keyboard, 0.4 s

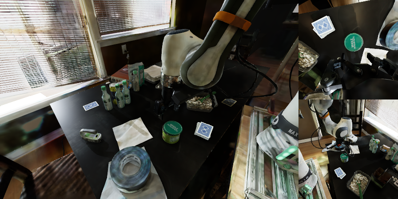R 80 401 429, -1 100 1, -82 0 -57, 88. Camera 523, -1 59 81, 100 3 0

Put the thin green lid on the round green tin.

> r13
